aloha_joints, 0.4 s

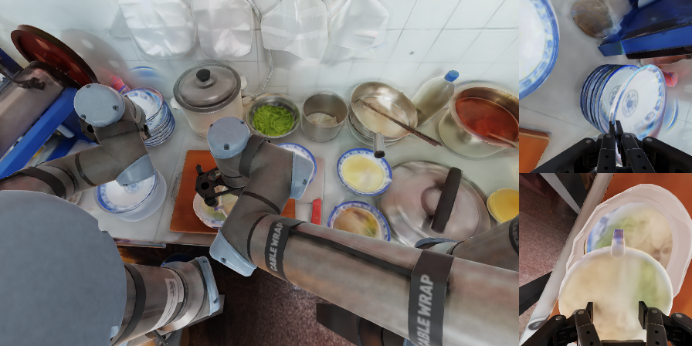R joints -23 -99 -117 -54 90 -51, 309 86 103, 0 0 -100, 88 47 0, 54. L joints -64 -87 -135 -10 93 -98, 512 420 186, 52 31 -80, 65 46 60, 5. Camera 73 0 744, 45 7 -89, 8 -100 -4
[-1.126, -1.526, -2.360, -0.179, 1.622, -1.704, 0.06, -0.398, -1.722, -2.045, -0.946, 1.570, -0.888, 0.62]

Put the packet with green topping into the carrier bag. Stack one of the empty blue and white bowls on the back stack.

[-0.989, -1.573, -2.373, -0.127, 1.430, -1.458, 0.00, -0.392, -1.757, -2.071, -0.885, 1.570, -0.847, 0.16]
